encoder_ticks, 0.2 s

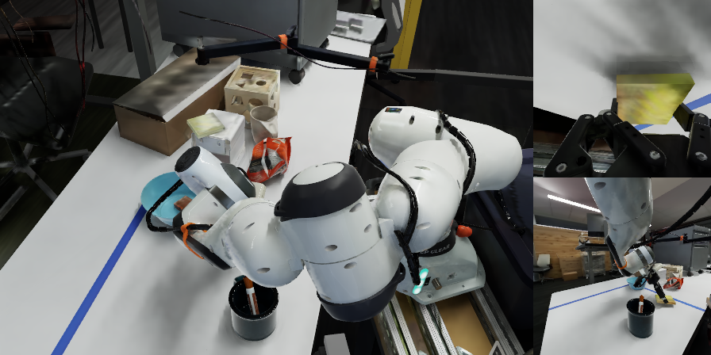R joints 57 76 -63 -136 66 115 101, 196 276 24, 11 -51 -85, 97 26 -3, 74. Camera -671 390 987, 74 -9 -66, -12 -99 0
2692,2916,1326,496,2794,3358,3202,74

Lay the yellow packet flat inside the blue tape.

2682,2929,1338,518,2811,3376,3211,35
